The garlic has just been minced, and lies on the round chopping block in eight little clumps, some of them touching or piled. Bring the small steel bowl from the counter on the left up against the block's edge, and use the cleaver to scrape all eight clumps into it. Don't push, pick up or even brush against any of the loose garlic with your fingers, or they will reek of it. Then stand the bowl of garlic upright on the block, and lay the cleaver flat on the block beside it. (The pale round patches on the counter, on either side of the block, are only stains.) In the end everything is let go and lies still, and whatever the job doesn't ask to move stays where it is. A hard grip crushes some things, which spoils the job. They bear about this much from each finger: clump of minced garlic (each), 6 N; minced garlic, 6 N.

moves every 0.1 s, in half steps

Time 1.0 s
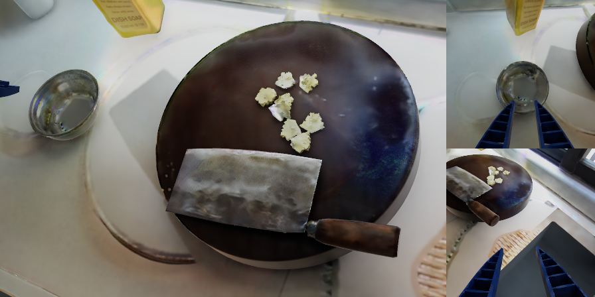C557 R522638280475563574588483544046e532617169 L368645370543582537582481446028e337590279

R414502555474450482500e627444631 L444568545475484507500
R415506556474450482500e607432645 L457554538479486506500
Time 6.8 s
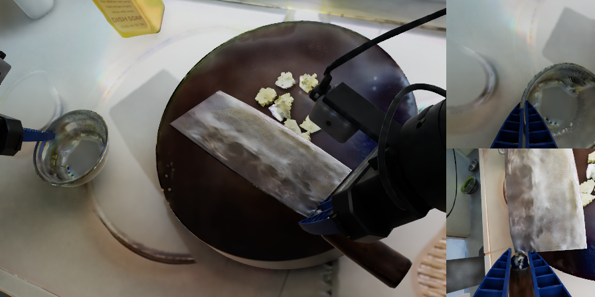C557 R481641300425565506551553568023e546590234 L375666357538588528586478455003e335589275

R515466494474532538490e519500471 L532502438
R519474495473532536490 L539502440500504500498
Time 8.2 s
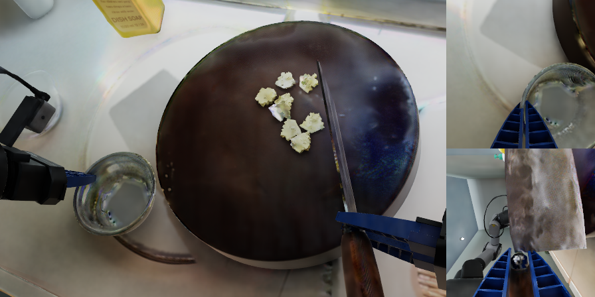C557 R489634296409507541507600497023e550604209 L395668337538588527585478453003e332589267

R501510502
hold
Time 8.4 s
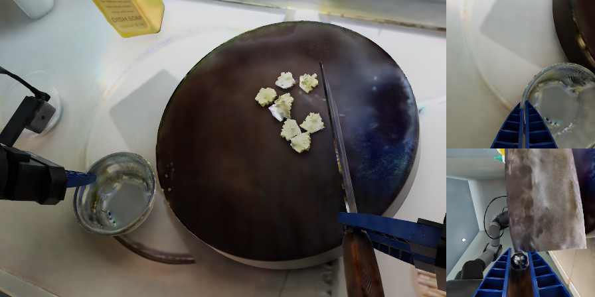C557 R489635296409507541506600496023e549605209 L395668337538588527585478453003e332589267

hold
R500494500
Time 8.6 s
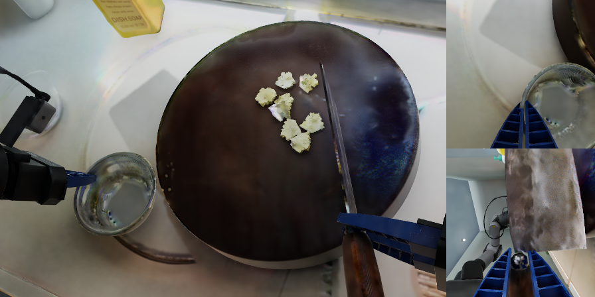C557 R489635296409507541506600496023e549605209 L395668337538588527585478453003e332589267

R500494500
R500496500
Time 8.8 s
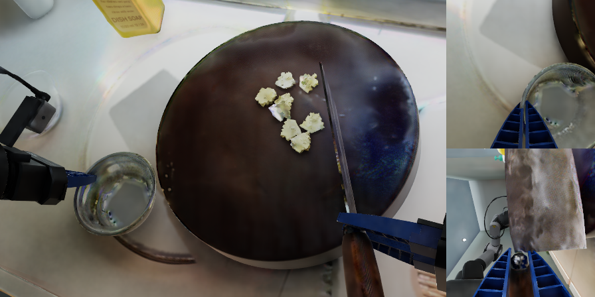C557 R489635296409506541505600496023e549605209 L395668337538588527585478453003e332589267

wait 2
L503500501
L507500502
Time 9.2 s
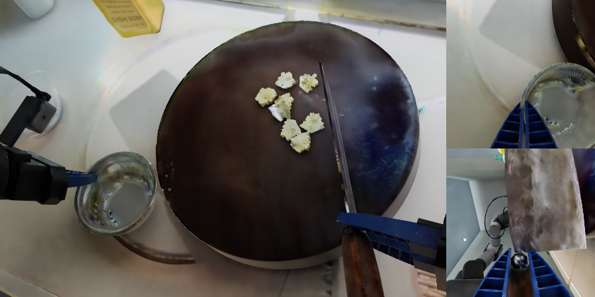C557 R489635296409506541505600496023e549605209 L395668337538588527585477453003e332589267

L505500502
L507500502
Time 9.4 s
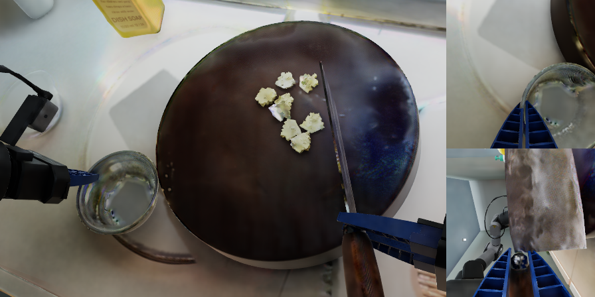C557 R489635296409506541505600496023e549605209 L396668337539588527585477452003e332589267

L507500502
L504500500
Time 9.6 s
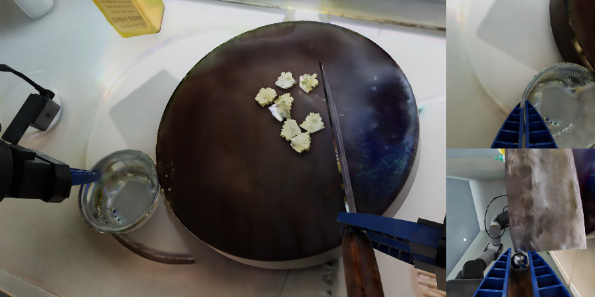C557 R489635296409506541505600497023e549605209 L397668337539588527585477453003e332589268

L504502500
L506502500
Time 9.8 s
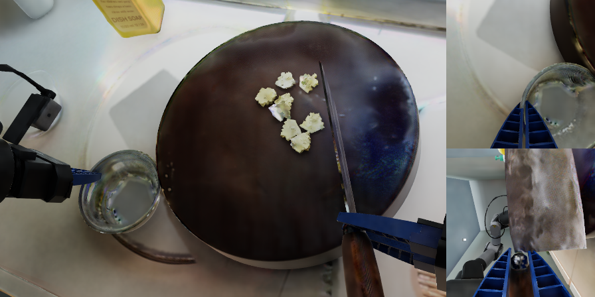C557 R489635296409506541505600497023e549605209 L397669337538588527585478453003e332589268

L506500500
L500500500
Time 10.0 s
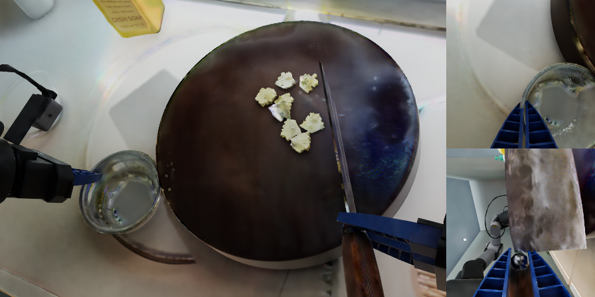C557 R489635296409506541505600497023e549605209 L397669337538589527585478452003e332589268

hold
L498500501
